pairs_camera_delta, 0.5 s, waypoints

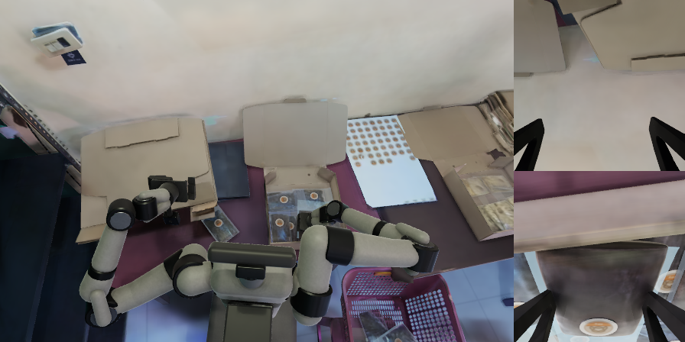R 211 227 1250, -3 40 91, -100 -8 1, 70. L -243 26 972, 8 -36 93, -100 -4 6, 89. Camera 1263, 1 -52 -86

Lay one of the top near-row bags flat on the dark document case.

R: position x=-121 y=-124 z=+6 rotation rx=+3.2 ry=-2.2 rz=-1.0 grip=-3 | L: grip=+1
